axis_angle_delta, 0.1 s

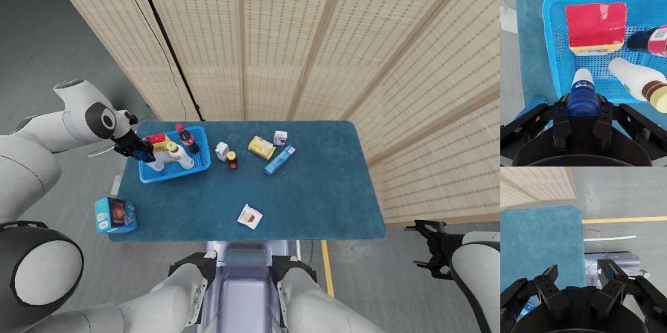R 203 -534 305, 0 0 -100, -100 1 0, 85. L 515 459 209, -19 -5 -98, 29 -96 0, 46. Camera 236 -18 841, 37 0 -93, 4 -100 1

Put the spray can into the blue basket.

left position: 0.1 0.0 -5.4; rotation: 0.34 -0.94 0.09 0.9; gripper: 0.6
